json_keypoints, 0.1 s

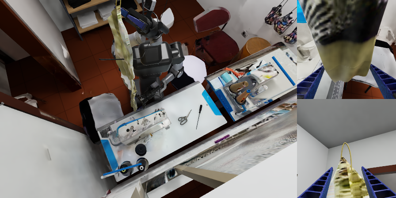R 229 -163 1153, 30 -47 83, -82 -58 -3, 66. L 233 -214 104, 37 -89 -26, -91 -40 9, 103. Camera 743 -173 1588, -35 7 -93, 20 98 0
{"right": {"points": [193.3, -107.0, 1052.9, 264.2, -138.0, 1154.2, 194.1, -187.8, 1151.5]}, "left": {"points": [188.2, -106.8, 135.4, 176.6, -238.6, 109.7, 288.4, -189.2, 98.8]}}

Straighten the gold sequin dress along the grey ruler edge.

{"right": {"points": [193.1, -107.0, 1052.9, 248.5, -149.1, 1153.6, 209.5, -176.8, 1152.1]}, "left": {"points": [189.2, -109.9, 133.8, 195.7, -233.7, 106.4, 271.2, -200.4, 99.0]}}
